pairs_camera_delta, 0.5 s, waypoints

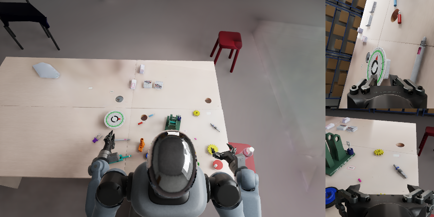R 349 231 1169, -20 -37 91, 97 -19 14, 103. L -337 166 1269, 1 -55 83, 24 81 54, 28. Camera 1247, 1 -52 -85

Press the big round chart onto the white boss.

L: position x=+11 y=-5 z=+14 rotation rx=+2.9 ry=-5.6 rz=+6.3 grip=-1
